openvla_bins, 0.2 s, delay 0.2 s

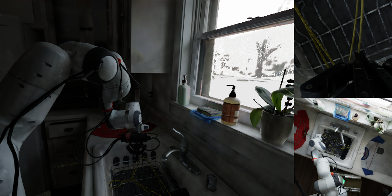R -58 365 864, 8 99 12, -99 7 13, 4. Camera 517, 3 -98 -22

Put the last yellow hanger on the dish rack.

128 128 128 128 128 128 59
